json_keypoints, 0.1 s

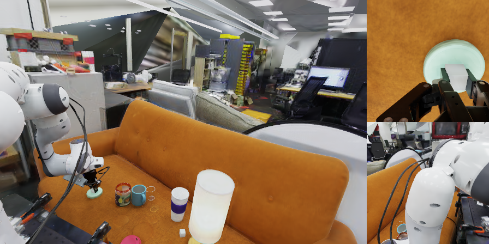R 530 317 49, 14 -1 -99, 0 100 -1, 25. Camera -75 -454 820, 87 34 -34, 39 -92 7
{"arm": {"points": [514.0, 318.5, 167.6, 530.4, 295.0, 49.0, 530.3, 340.0, 48.5]}}

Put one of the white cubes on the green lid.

{"arm": {"points": [514.9, 319.7, 165.8, 531.4, 308.8, 47.0, 531.5, 328.8, 46.9]}}
